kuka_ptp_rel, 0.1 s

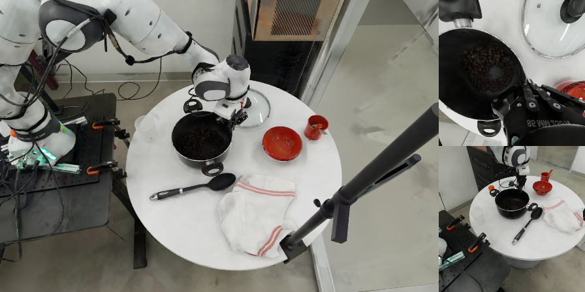R joints -2 47 1 -97 -1 144 87, 660 -18 95, -2 0 -100, 100 3 -2, 4. Camera 500 -614 939, 10 52 -85, 98 -18 0

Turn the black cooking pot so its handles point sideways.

PTP_REL {A1 -0.18, A2 -0.05, A3 0.10, A4 -0.03, A5 0.27, A6 -0.01, A7 0.05}
GRIP(0.4)
